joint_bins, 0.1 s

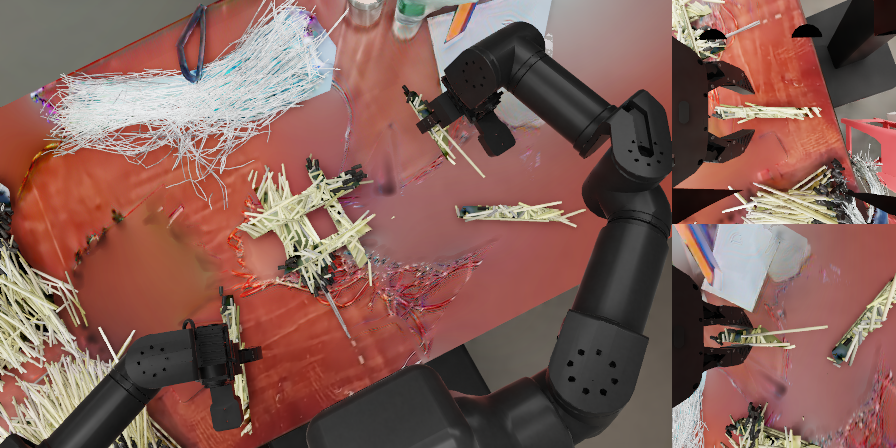R joints -69 -56 76 -68 81 -70 21, 485 -390 83, 17 2 -98, -13 99 0, 32. L joints -59 61 -89 -121 -43 -40 -73, 244 201 65, 1 0 -100, 31 95 0, 72. Camera 201 -15 1264, 15 -8 -99, -46 -89 0

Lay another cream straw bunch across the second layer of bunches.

132 126 124 118 103 130 157 0 131 126 126 133 122 128 133 173
